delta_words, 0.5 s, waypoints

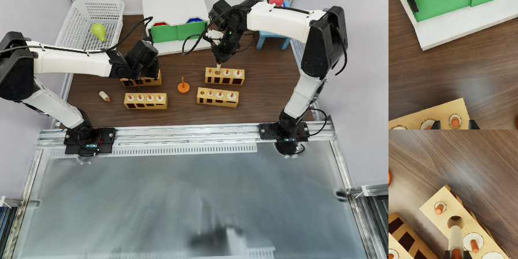R 105 618 573, -16 97 17, 72 0 70, 9. L -181 638 562, 13 68 72, 98 1 -19, 23. Camera 746, 0 92 39, 100 0 0

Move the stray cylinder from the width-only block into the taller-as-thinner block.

R left 25 up 39 near 35 ccw 7 close 9 L tipaway 0 open 1
